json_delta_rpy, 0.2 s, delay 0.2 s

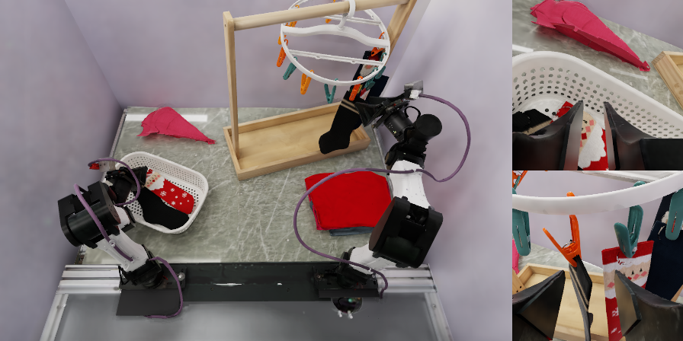R 433 -340 363, 85 50 16, 51 -85 -7, 52. L 348 389 107, 99 -13 -6, -9 -89 44, 24. Camera -176 5 957, 52 -2 -85, 0 -100 2

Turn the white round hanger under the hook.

{"right": {"position": {"x": 4.3, "y": 17.4, "z": 2.6}, "rotation": {"roll": 0.2, "pitch": 0.0, "yaw": -1.6}, "grip": 0.56}, "left": {"position": {"x": 3.8, "y": -15.8, "z": 33.9}, "rotation": {"roll": 4.4, "pitch": 0.3, "yaw": -0.7}, "grip": 0.49}}
